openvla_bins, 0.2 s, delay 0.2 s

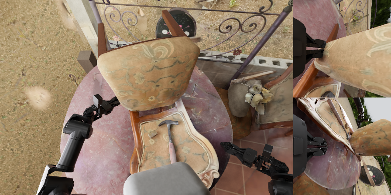R 458 285 822, -67 -27 70, 72 -49 49, 0. L -172 4 941, 64 -43 64, 73 58 -35, 0. Camera 960, -6 -47 -88

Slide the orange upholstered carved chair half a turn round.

128 127 129 129 128 126 0 132 126 128 129 128 129 0
